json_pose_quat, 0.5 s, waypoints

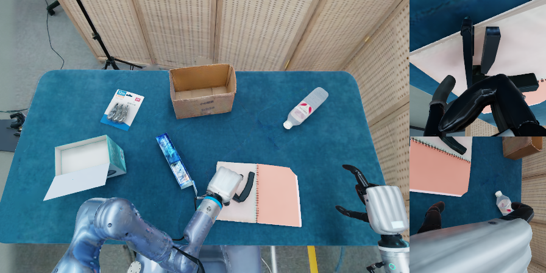R 328 -381 218, 55 39 -74, 80 2 60, 105, tips 10 68 137, 5 159 139, -8 82 87, -26 81 81, -40 82 67. L 337 -110 43, -24 -44 -87, 88 -48 1, 63, tips 18 90 120, 33 140 136, 33 87 88, 41 86 64, 54 82 51. Camera 216 -19 821, 38 1 -93, 2 -100 0
{"right": {"position": [0.328, -0.381, 0.218], "rotation": [0.086, 0.607, 0.709, 0.349], "gripper": 0.105, "thumb": [0.010, 0.068, 0.137], "index": [0.005, 0.159, 0.139], "middle": [-0.008, 0.082, 0.087], "ring": [-0.026, 0.081, 0.081], "little": [-0.040, 0.082, 0.067]}, "left": {"position": [0.337, -0.110, 0.043], "rotation": [0.134, 0.831, 0.492, -0.221], "gripper": 0.063, "thumb": [0.018, 0.090, 0.120], "index": [0.033, 0.140, 0.136], "middle": [0.033, 0.087, 0.088], "ring": [0.041, 0.086, 0.064], "little": [0.054, 0.082, 0.051]}}

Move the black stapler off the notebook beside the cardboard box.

{"left": {"position": [0.337, -0.111, 0.022], "rotation": [0.134, 0.831, 0.493, -0.222], "gripper": 0.065}}
